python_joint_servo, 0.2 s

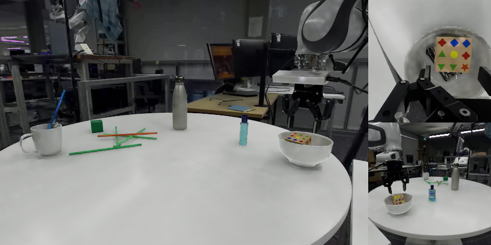R joints -30 -18 5 -168 4 151 77, 301 -149 116, 0 0 -100, 96 -26 0, 70. Camera 198 598 302, 57 -78 -24, -81 -59 0
arm.servo_j([-0.524, -0.307, 0.088, -2.928, 0.069, 2.627, 1.345])
arm.gripper.move(0.070)

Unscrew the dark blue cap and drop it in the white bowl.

arm.servo_j([-0.516, -0.347, 0.080, -2.787, 0.055, 2.447, 1.312])
